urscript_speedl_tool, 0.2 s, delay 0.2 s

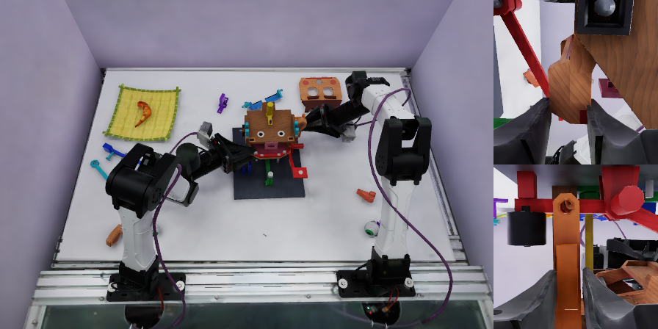R 189 861 621, -71 71 -1, 3 1 -100, 18. L 19 835 508, 84 3 54, 1 -100 4, 27. Camera 954, 1 87 49, 100 -1 0

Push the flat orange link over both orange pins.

speedl(in_tool([-0.001, 0.002, 0.001, 0.00, 0.00, 0.00]), a=5) # right
rq_move(255) # right
speedl(in_tool([0.000, 0.000, 0.000, 0.00, 0.00, 0.00]), a=5) # left
rq_move(255) # left
